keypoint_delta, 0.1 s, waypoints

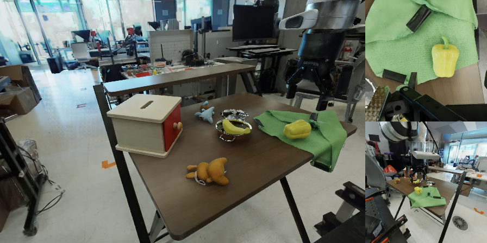R 302 179 426, 0 100 0, 23 0 -97, 89. Camera 279, -2 45 89, 100 4 0

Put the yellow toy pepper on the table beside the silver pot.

R506547497502500500501499500
